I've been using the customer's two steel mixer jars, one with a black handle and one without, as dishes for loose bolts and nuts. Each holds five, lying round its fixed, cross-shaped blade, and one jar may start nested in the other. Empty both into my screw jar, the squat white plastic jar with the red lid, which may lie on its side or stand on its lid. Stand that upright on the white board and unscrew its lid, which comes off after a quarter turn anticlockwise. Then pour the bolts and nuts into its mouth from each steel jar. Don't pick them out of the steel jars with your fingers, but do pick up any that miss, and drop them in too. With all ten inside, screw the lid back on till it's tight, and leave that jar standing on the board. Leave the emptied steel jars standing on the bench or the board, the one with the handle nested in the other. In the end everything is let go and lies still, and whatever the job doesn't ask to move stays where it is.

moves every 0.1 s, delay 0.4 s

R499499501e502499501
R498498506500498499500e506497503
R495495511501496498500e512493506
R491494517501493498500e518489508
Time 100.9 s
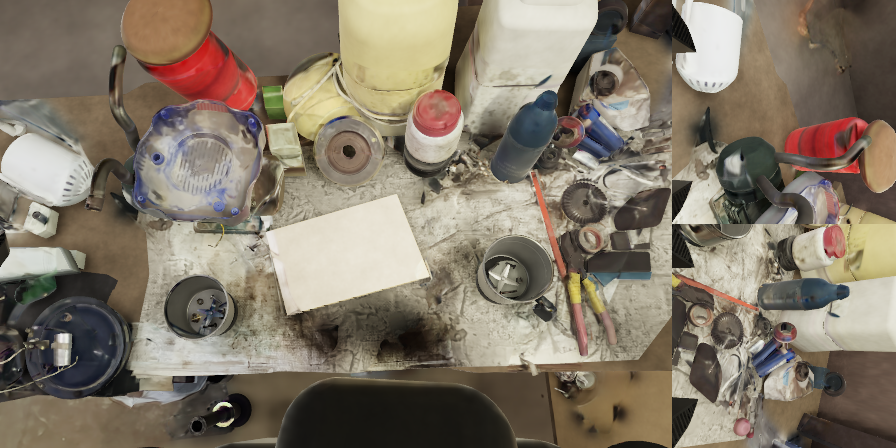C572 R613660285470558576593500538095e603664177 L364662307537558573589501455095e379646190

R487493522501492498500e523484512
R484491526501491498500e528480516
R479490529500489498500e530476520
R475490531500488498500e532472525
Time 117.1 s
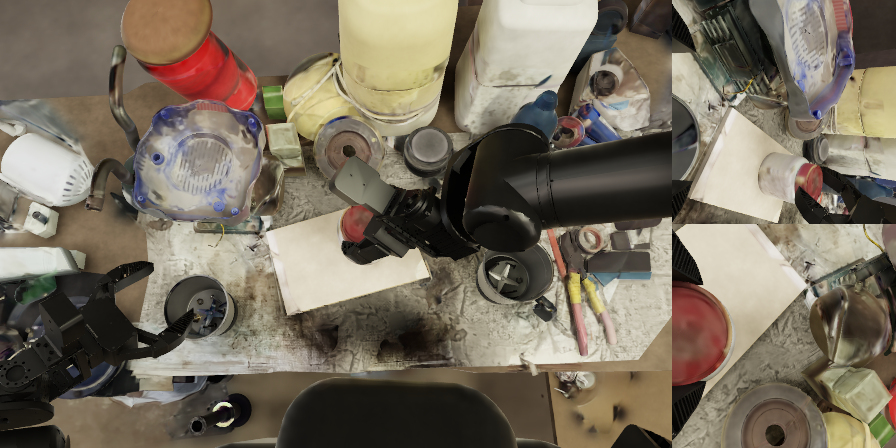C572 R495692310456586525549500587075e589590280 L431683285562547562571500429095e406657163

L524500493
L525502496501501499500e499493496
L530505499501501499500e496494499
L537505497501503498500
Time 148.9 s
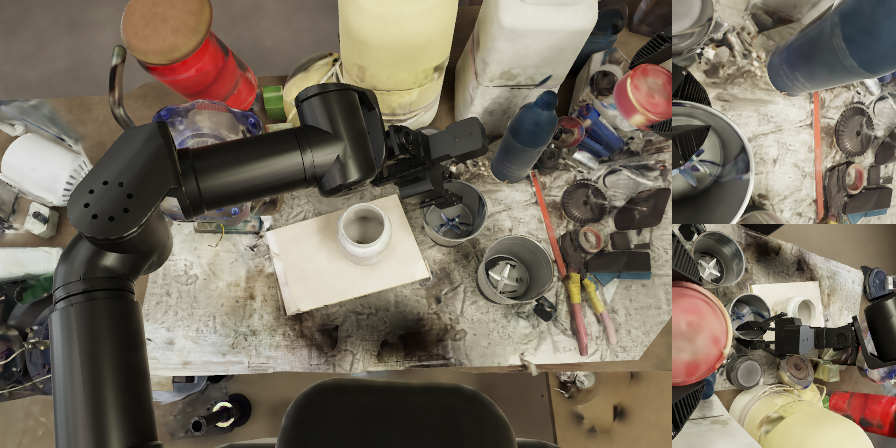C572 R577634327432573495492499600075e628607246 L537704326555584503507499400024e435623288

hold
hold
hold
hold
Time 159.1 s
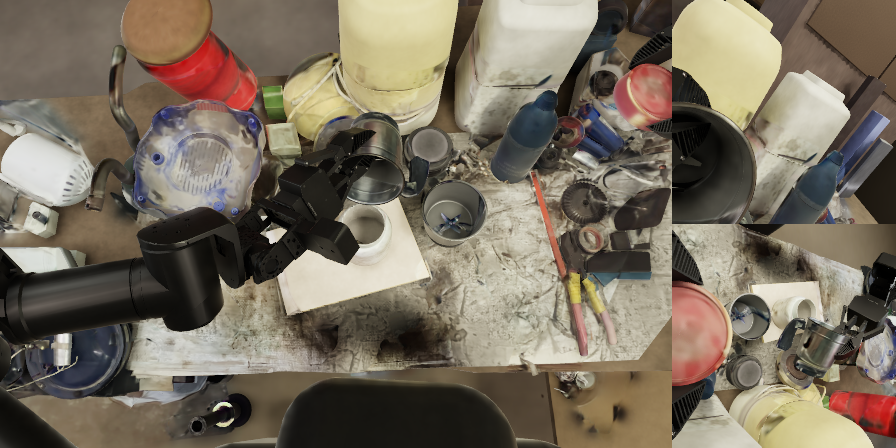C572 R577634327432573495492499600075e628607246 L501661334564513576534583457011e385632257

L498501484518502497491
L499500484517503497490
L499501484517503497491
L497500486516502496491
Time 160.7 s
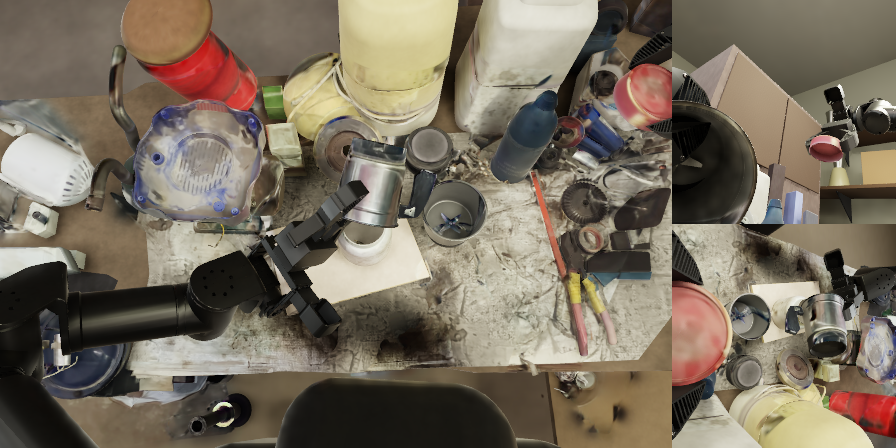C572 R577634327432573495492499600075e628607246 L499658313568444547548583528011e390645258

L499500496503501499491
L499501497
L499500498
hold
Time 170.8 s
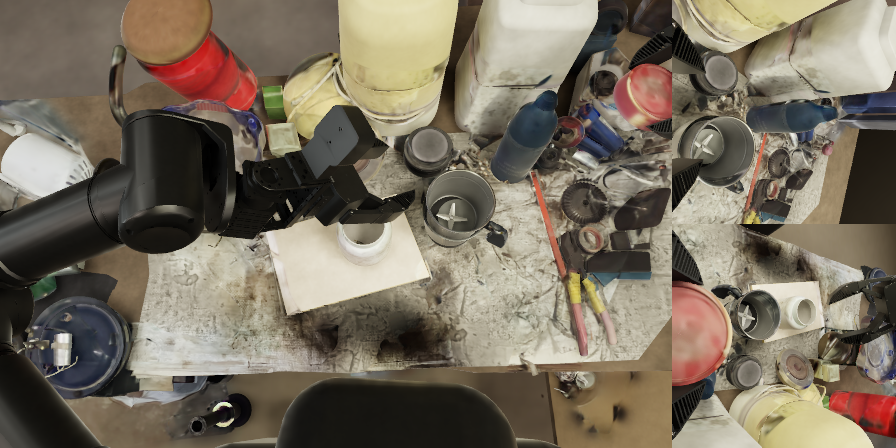C572 R577634327432573495492499600075e628607246 L511657317569562538546503411071e392624267

L489526491502495496505e486509474
L489532488501495496500
L492534488500496496505
L493537490500497497500
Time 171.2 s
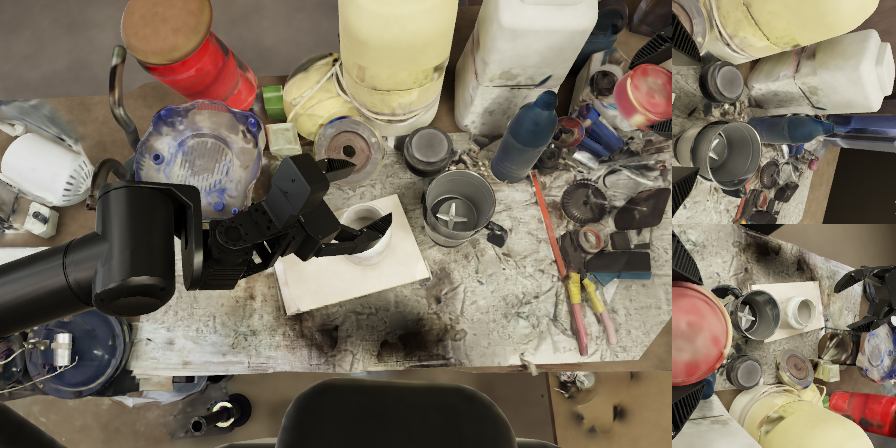C572 R577634327432573495492499600075e628607246 L503660312570551550556503417081e382629253

L493540490500497497500
L495527492
L494528493498498499500
L494530495501497498500
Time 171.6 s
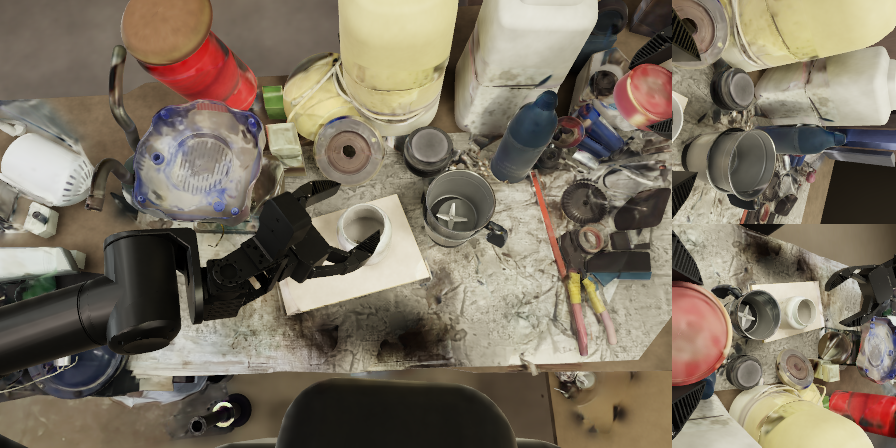C572 R577634327432573495492499600075e628607246 L499671309569545556562503422086e378633244

L492538492500496497500
L494529494499497498500
L494524495499498499507
L496519497501498498507
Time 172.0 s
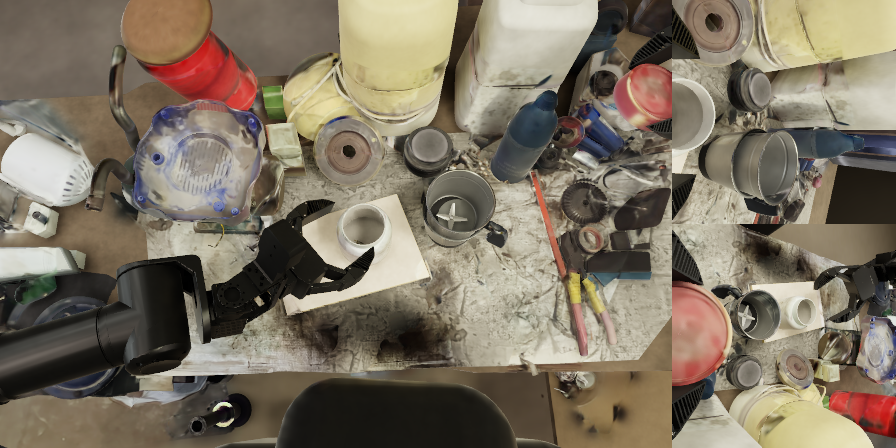C572 R577634327432573495492499600075e628607246 L497682307569542559564503423088e377637239

L496520496500498499506
L497517497
L497512499500499499500
L498510499
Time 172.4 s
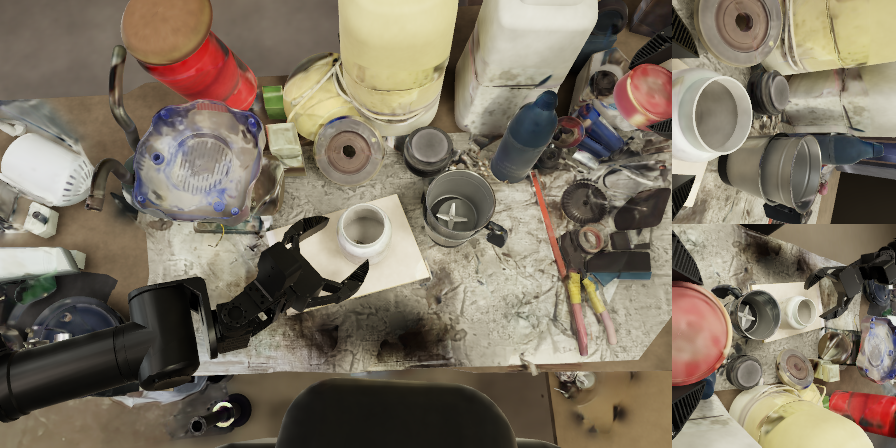C572 R577634327432573495492499600075e628607246 L494692305568539562567502426090e377641236

L499509499
L499507499500499499500
L499506499
L499507499
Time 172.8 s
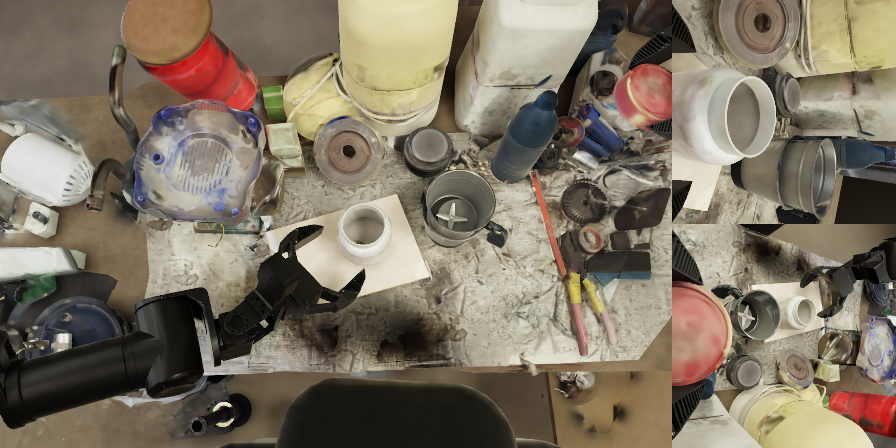C572 R577634327432573495492499600075e628607246 L493699304567538564569501427095e378644234

L499506500
L499504500
hold
hold
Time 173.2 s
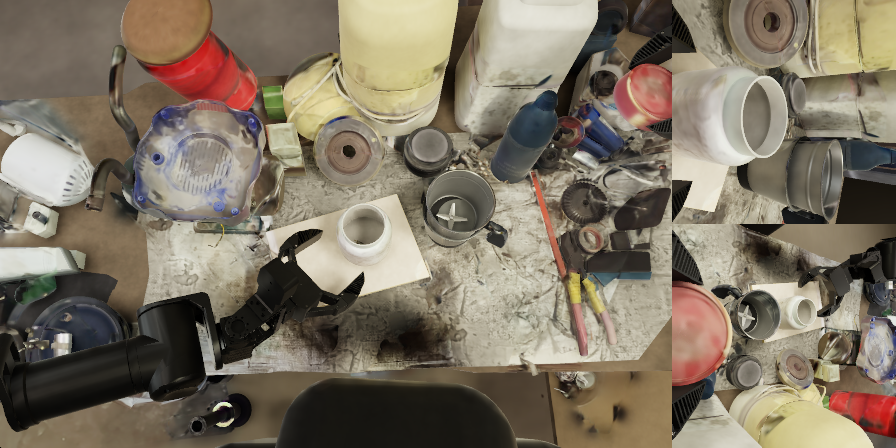C572 R577634327432573495492499600075e628607246 L493701303567538564569500428095e378645234

hold
hold
R495502502500498500490e498499504
R480508506501495499490e494497513
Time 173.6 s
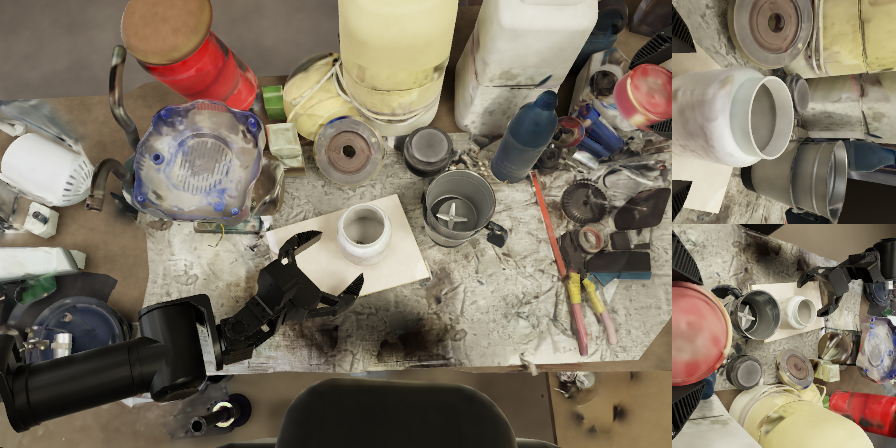C572 R577634327432573495492499600075e628607246 L492702303567538564569500428095e378645234

R458518511502489497490e487495525
R438527510503484494490e479492536
R424535507503480493490e471490543
R415541499503477493490e463489547
R411547490503475493490e455488547
R413550480503474493490e450487544
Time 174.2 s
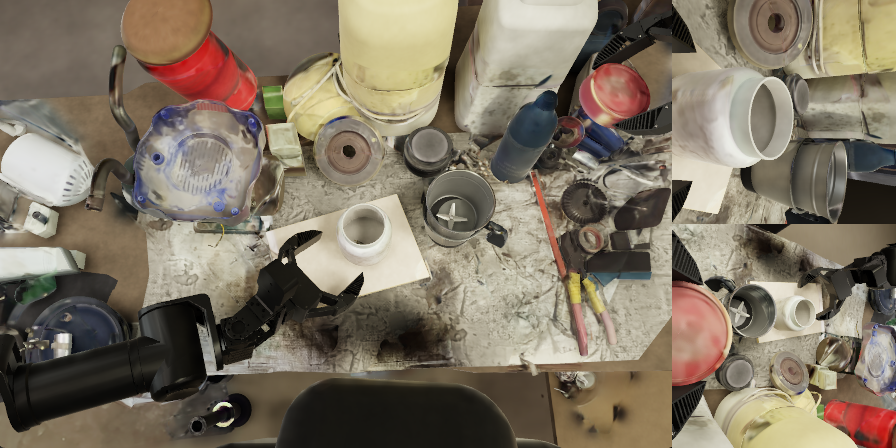C572 R566639330434575490482497598075e624606253 L492702303567538564569500428095e378645234

R419552470502474493490e445488540
R430552462501476494490e444489533
R443550459501478495490e446491526
R457545460500480495490e450493520
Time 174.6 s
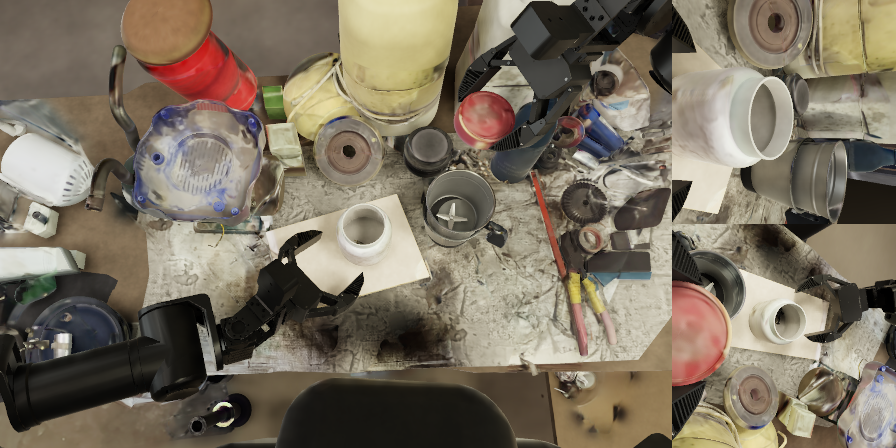C572 R531656329447581475450494587075e608601271 L492702303567538564569500428095e378645234

R470538464500484495490e457495514
R481528473500489496490e467496508
R490516483500493497490e480497504
R497506493500497499490e491499502
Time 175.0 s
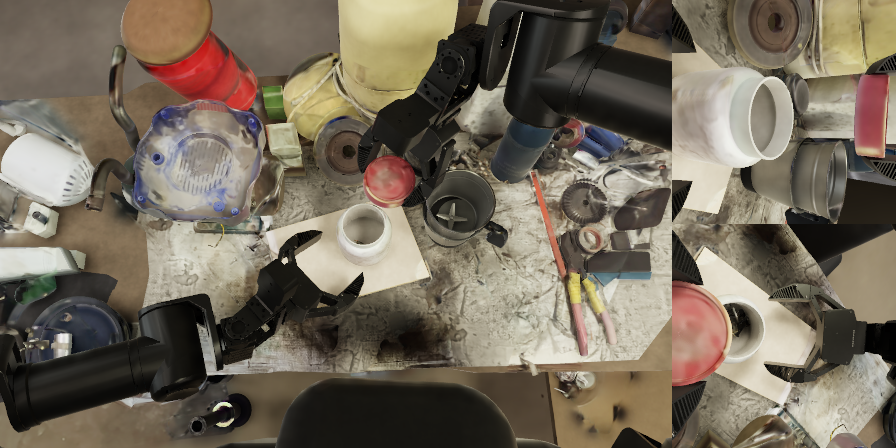C572 R503676314464585463424496565075e587597283 L492702303567538564569500428095e378645234

R500501499
hold
hold
hold
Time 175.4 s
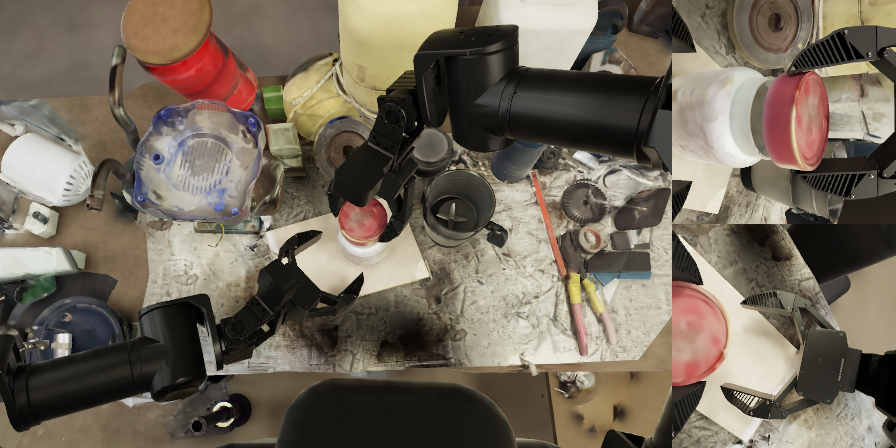C572 R496685305473587458416500554075e575596287 L492702303567538564569500428095e378645234

R500503500 L504503504
R499505500 L507505507
R500507500 L507505508
R500506500 L505503508
R500505500 L504502508
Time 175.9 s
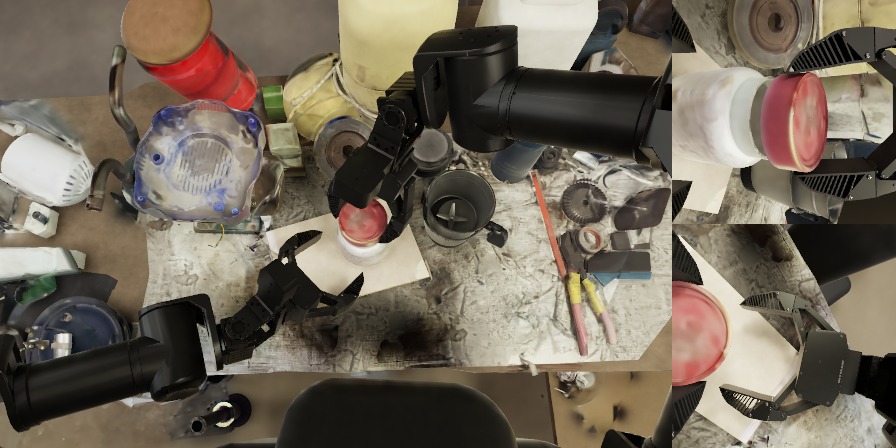C572 R496685305474587458415500553075e575596287 L493703303567538564569500428095e378646234

R500505500 L504503508
R500505499e503509502 L504502508
R500505499e504510502 L504502508
R499503499 L503502508
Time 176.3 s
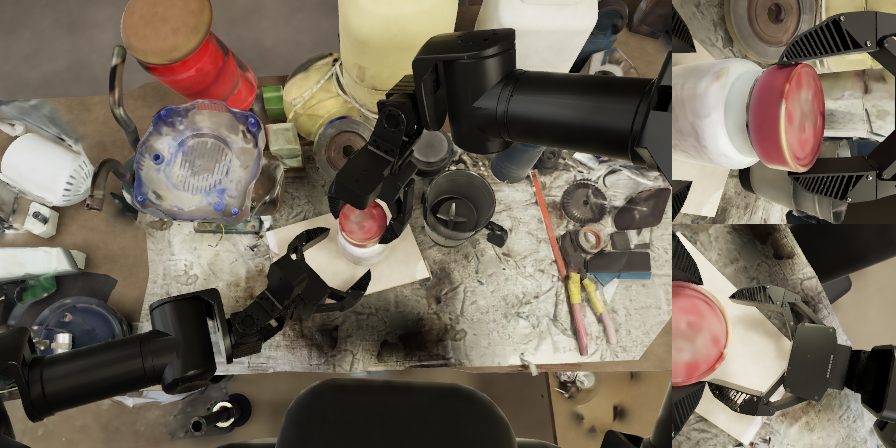C572 R496687305473587458415500553075e575597287 L496705305567538564569500427095e381648237

L501501505
R500502500 L501500505
R500503500 L503499505
R500504500 L503499506
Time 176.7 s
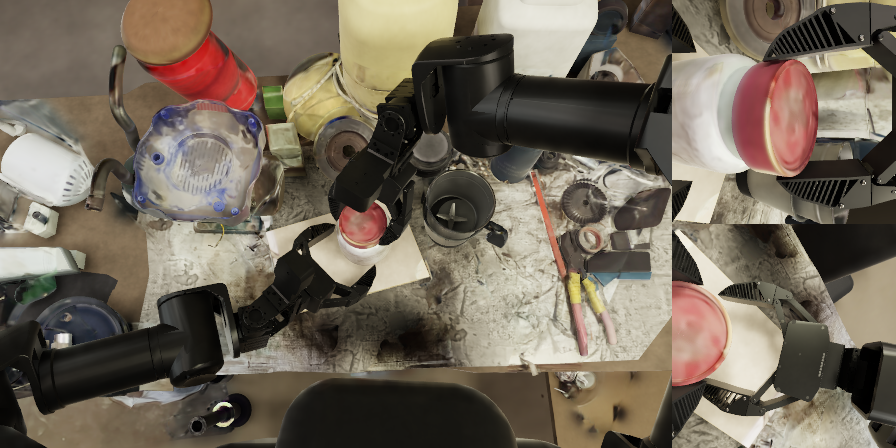C572 R496689305473587458415500553075e576599288 L498706307567538564569500427095e382650239

R500504501 L502499506
R500504501 L501499506
R499504500 L501499505
R499504499e502508501 L501499505
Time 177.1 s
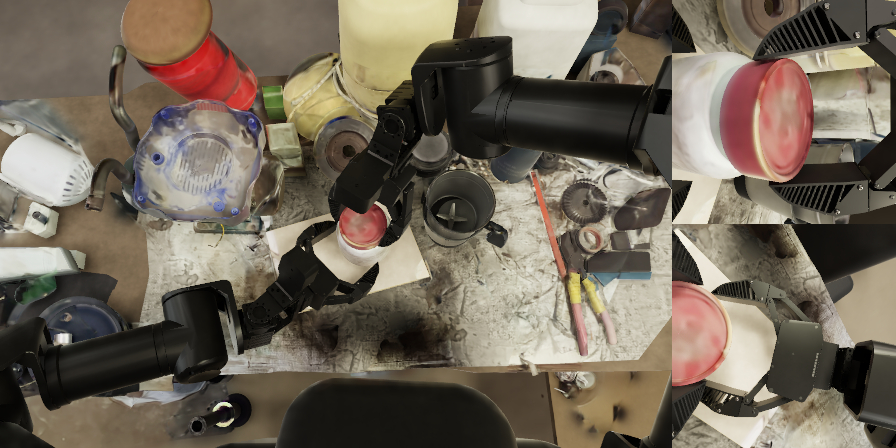C572 R496690304474587458415500553075e576600288 L499707308567538564569500427095e383651240

R500503500e503509501 L501499504
R499502499 L501498504
R500502500 L501499504
R500502500 L501499505
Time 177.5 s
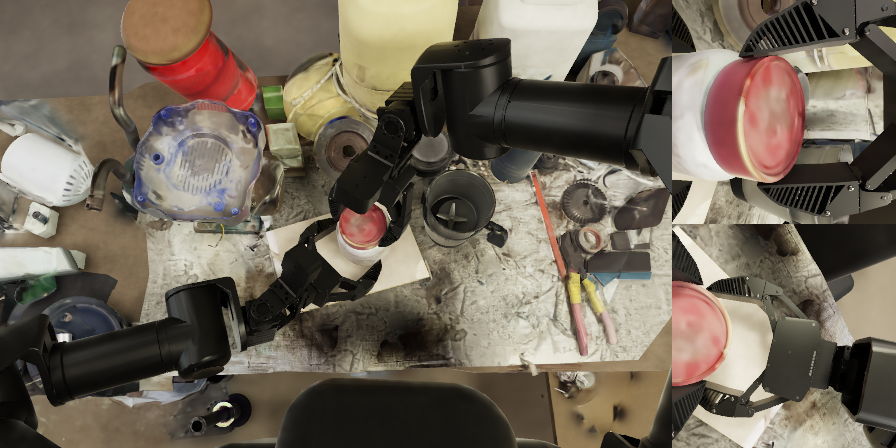C572 R496691305474587458415500553075e576601288 L500707310567538564569500427095e384652241

R500502500 L501499505
R500503501 L501498505
R500503501 L501498505
R500503501 L501499504
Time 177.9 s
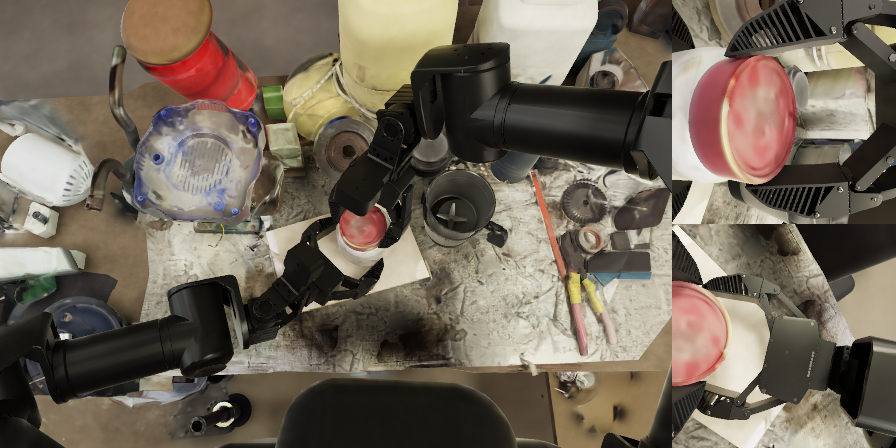C572 R496693304474587458415500553075e576603288 L501707310567538564569500427095e385653242

R500503500 L500499503501499500493
R500503500 L499498502501499500493
R501503500e502507501 L498498501500499500460
R501503500e503507501 L498499499500500500460
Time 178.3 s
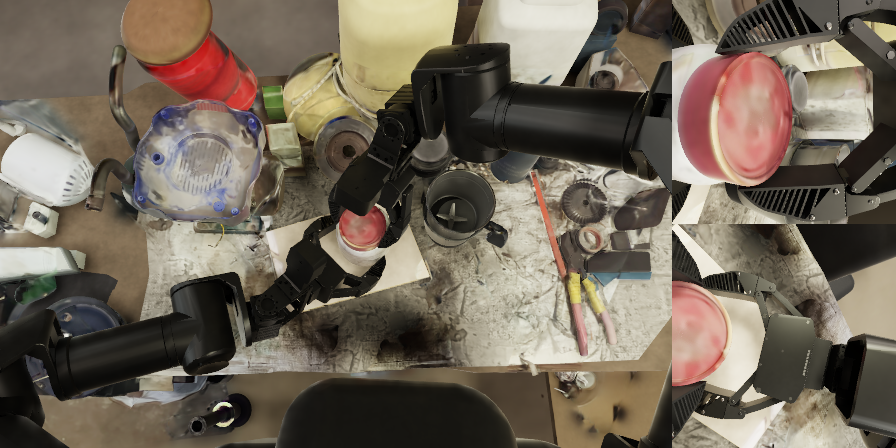C572 R495693305473587458415500553075e576603288 L502707311567538564569500427095e385653242

R500503499 L499499499500500500460
R501503499 L499499500500500500460
R501503499 L500499500500500500460
R501503499
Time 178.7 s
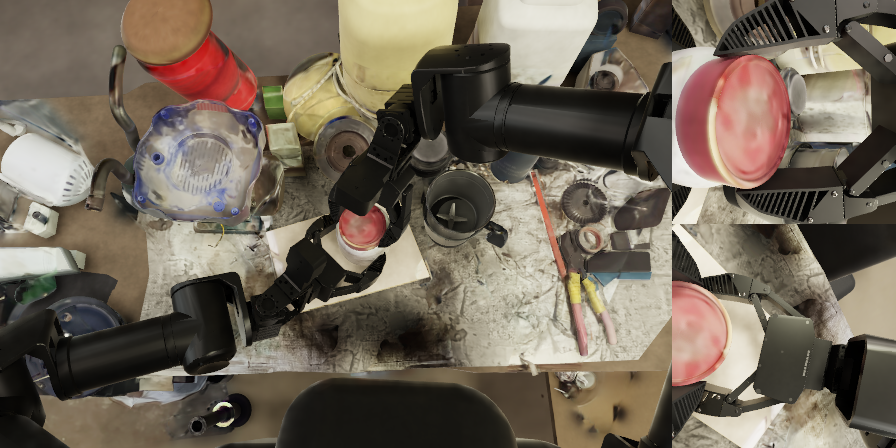C572 R495693305473587458415499553075e577604288 L501706312567537565569500428089e385653242

R501503499
R501503499
R501503500
R501503500
R500503500500508499490
R500503500500516499490
R500503500500519500490
R500503500500518500490
R501503499500518499490
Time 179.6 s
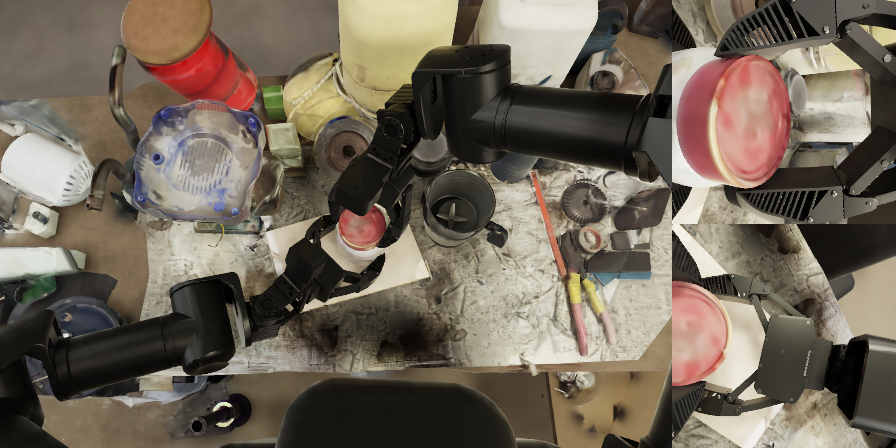C572 R495693305472587458416500555075e578604288 L501706312566538565569501428088e385653242

R501503499500519499490
R501503499500518499490
R501503499500518499490
R501503499499518499490
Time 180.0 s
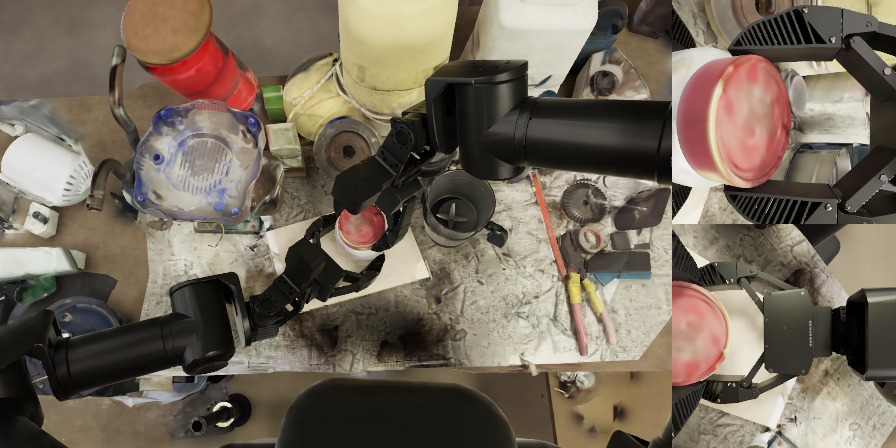C572 R494693305462586467434499575075e583601286 L501706312566538565570501428088e385653242

R501503499499518499490
R501503499500518499490
R501503499500518499490
R501503499500518499490
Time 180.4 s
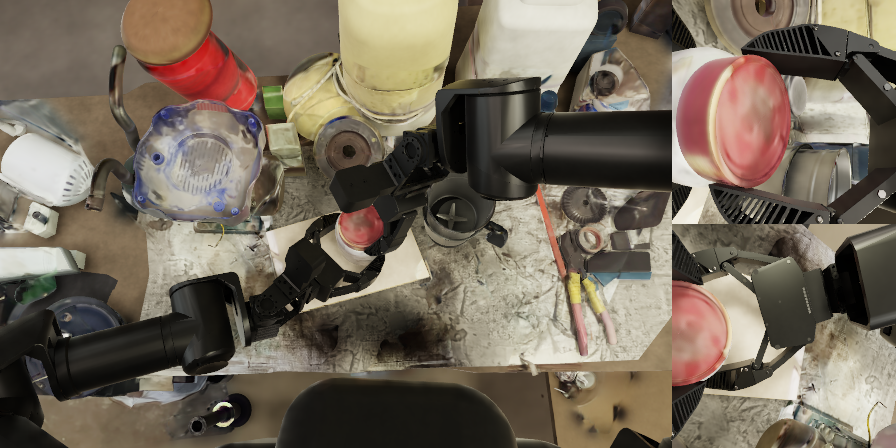C572 R494693306454586479457500590075e588598283 L501706312566538565570501428088e385653242

R500502499500518499490
R500502499500518499490
R500502499499517500490
R500502498499517500490
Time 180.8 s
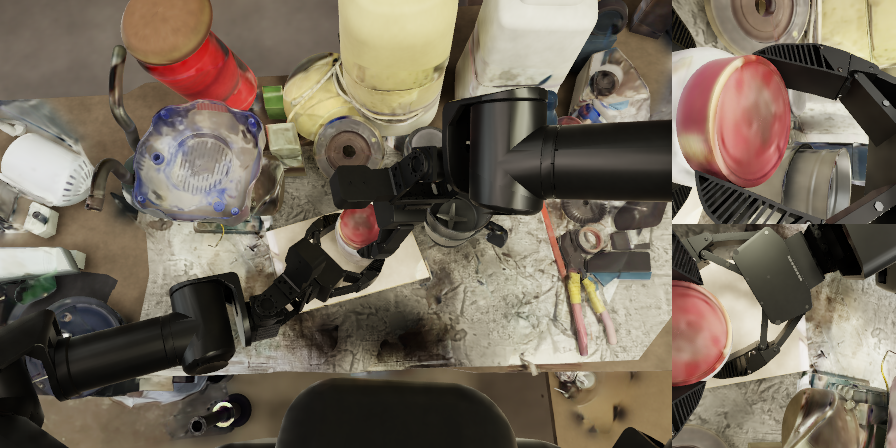C572 R494693307450586492483500599075e591597282 L501706312566538565570501428088e385653242

R500502498499518500490
R500502498500514500490
R500502497500510500490
R500502497499509500490
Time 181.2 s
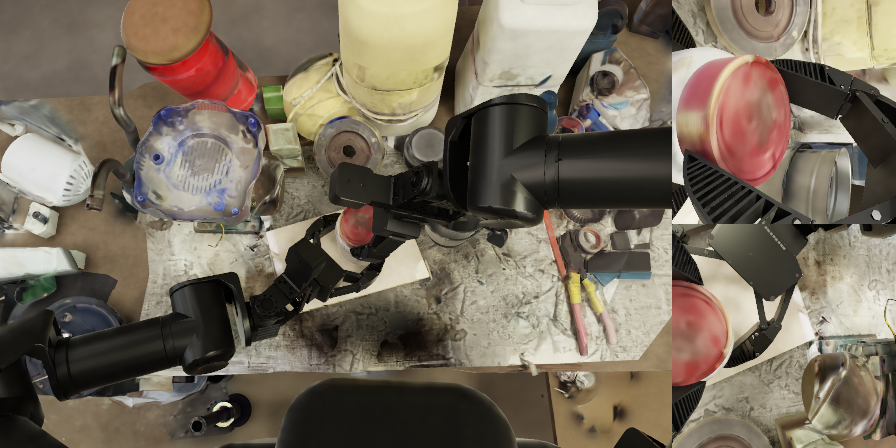C572 R494693308450587505511500599075e592598281 L501706312566538565570501428088e385653242

R500502498499510500490
R500502498499510500490
R500502498499509500490
R499502498499509500490
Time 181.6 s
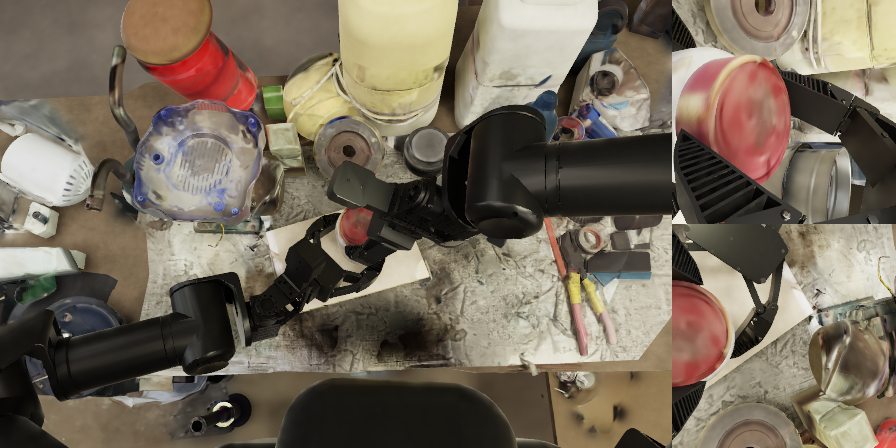C572 R494693309452587516531499595075e593599281 L501706312566538565569501428088e385653242

R499502498499510500490
R499502498499510500490
R499502498499509500490
R500500500500500500490
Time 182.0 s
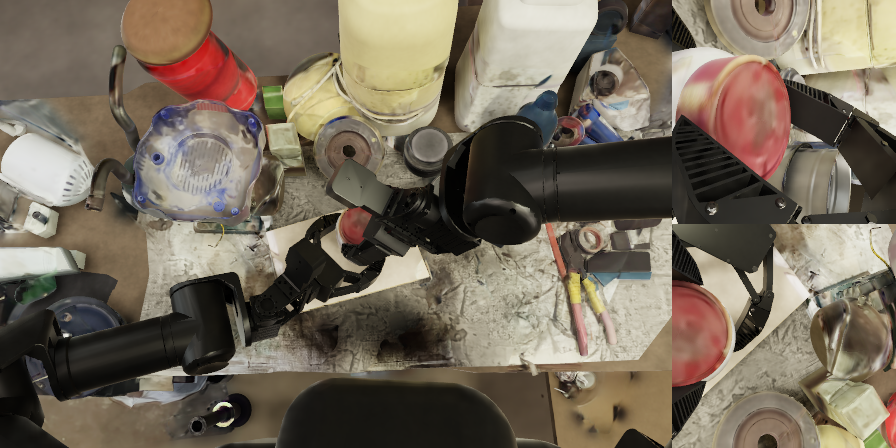C572 R494693309455587522544500590074e593600282 L501706312567538565569501428088e385653242

R500500500500500500490
hold
hold
hold
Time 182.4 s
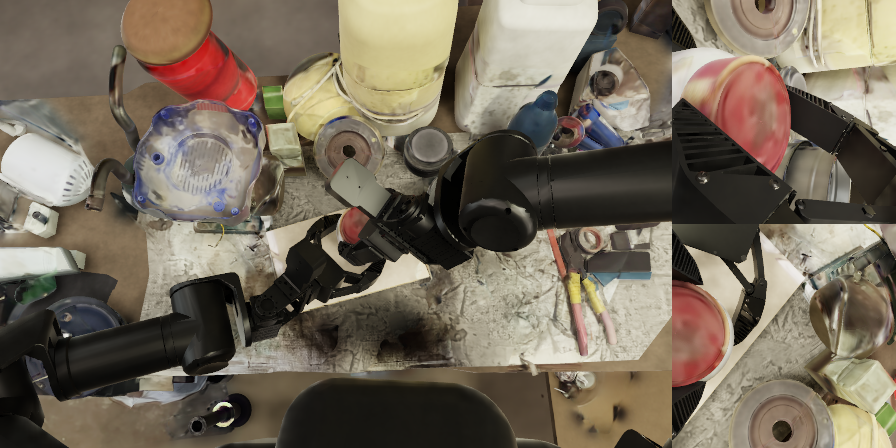C572 R494693309459587528555499584075e592601282 L501706311567538564569500428088e385653242

hold
R500501499500500500521 L499501500500499500514
R500501499500500500521 L499501500500499500508
R500500499500500500519 L499500500500500500507
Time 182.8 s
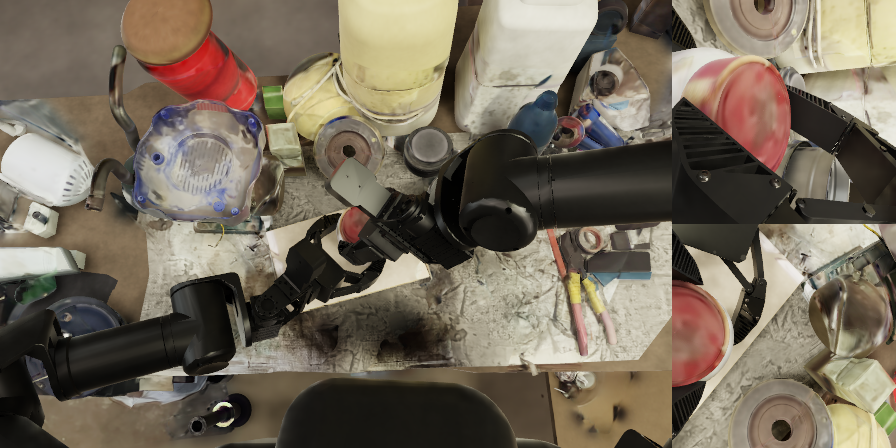C572 R494693309459587528555499583075e592601282 L501706311567537564569500428088e385653242

R500500500500500500511
hold
hold
hold
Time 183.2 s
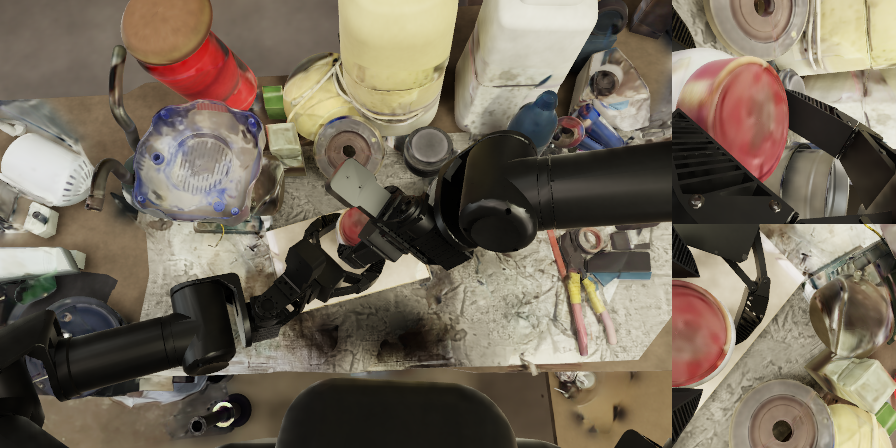C572 R494693309459587528555499583088e592601282 L501706312566537565570500428092e385653242

hold
R502488499 L493494493
R503476498 L486487486
R503468498 L483483482
R503468498 L483483482
R504468498 L483483482
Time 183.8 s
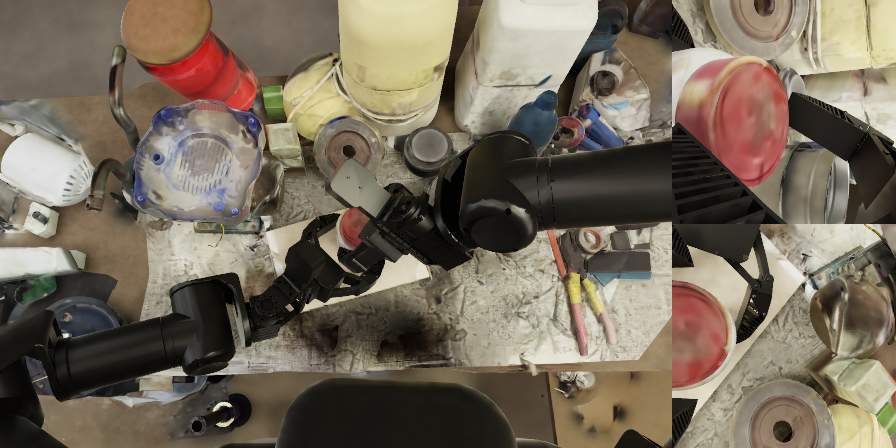C572 R494693309459587528556500583095e593600282 L501705311567537565570500428095e384652241

R504468498 L484483481
R502480500 L491490488
R500492501 L498498495
L501501498
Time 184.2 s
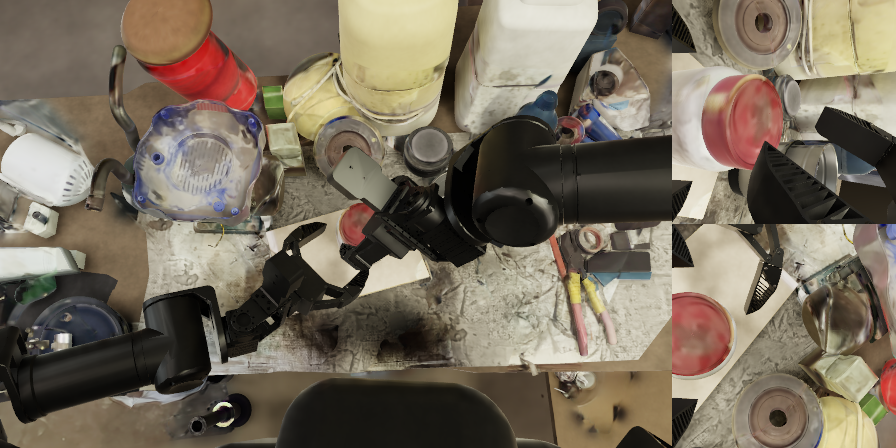C572 R496682308459587528556500583095e595594279 L493699305566537565570501428095e379645235

L500501498
L500501498
hold
hold
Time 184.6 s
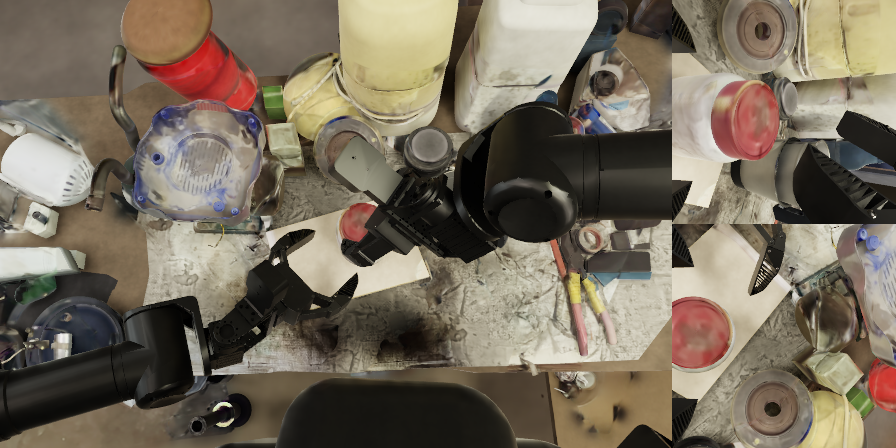C572 R497675308459587528555499583095e596590276 L490695302566537565570501428095e376640231

hold
hold
hold
hold
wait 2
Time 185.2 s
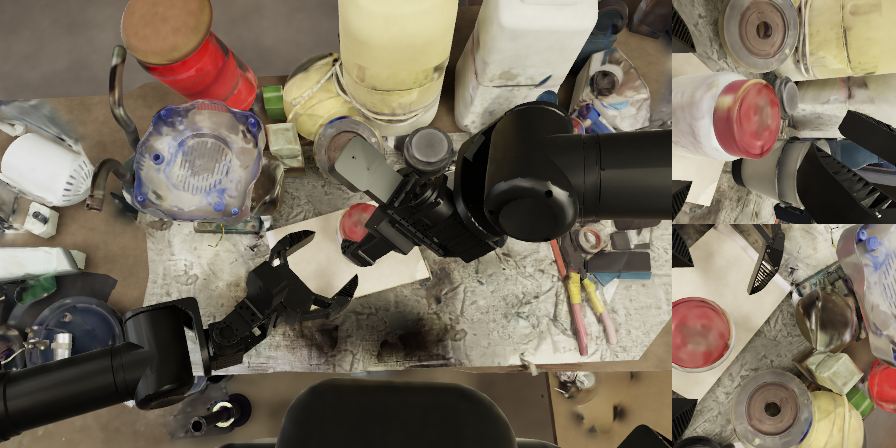C572 R497675308459587528555499583095e596590276 L490696301567537565570500428095e375640231

hold
hold
hold
hold
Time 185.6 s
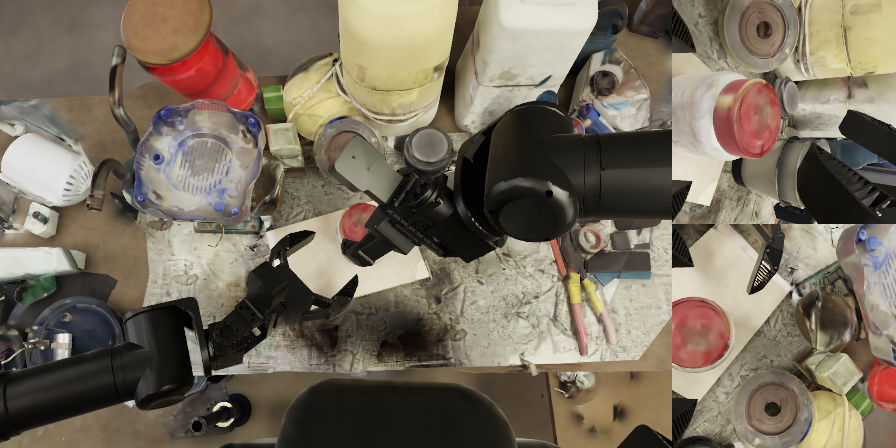C572 R497675308459587528555499583095e596590276 L490696301567537565569500428095e375640231

hold
hold
hold
hold
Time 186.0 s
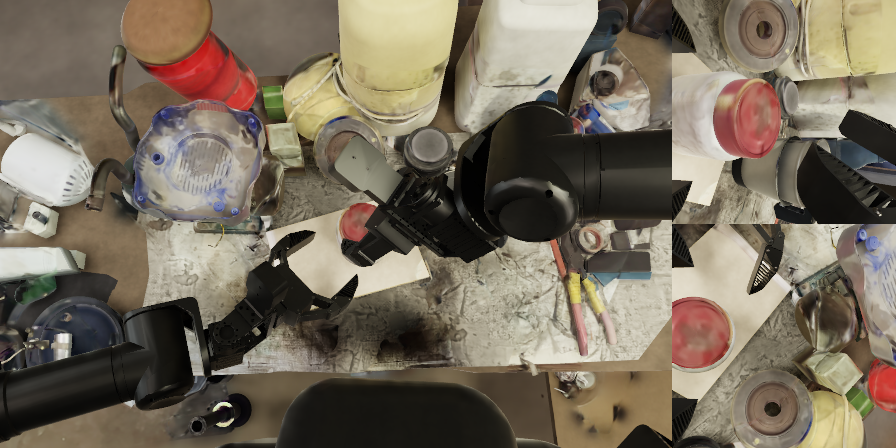C572 R497675308459587528555499583095e596590276 L490696301567537565570500428095e375640231

done
